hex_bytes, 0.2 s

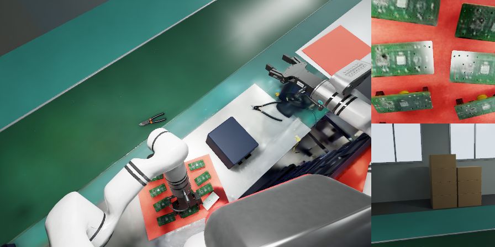R 281 494 402, -53 25 81, 84 2 54, 64. L 11 708 -5, 17 90 -41, 92 0 39, 57. Camera 734, 0 92 38, 100 0 0

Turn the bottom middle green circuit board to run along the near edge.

8008008008008008000008017FD7F671A80262E37D
